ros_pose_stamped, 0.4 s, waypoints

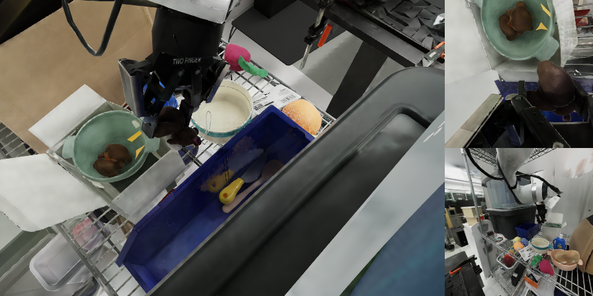R 862 -5 198, 47 8 -88, -88 7 -47, 47. Camera 938 208 546, -28 -35 -89, -76 65 -1
pose: {position: {x: 0.8618, y: -0.0048, z: 0.1984}, orientation: {x: -0.666, y: 0.703, z: -0.138, w: 0.206}}
gripper: {position: 0.0467}

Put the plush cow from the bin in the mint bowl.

pose: {position: {x: 0.9064, y: -0.0539, z: 0.1913}, orientation: {x: -0.604, y: 0.731, z: -0.224, w: 0.225}}
gripper: {position: 0.0068}
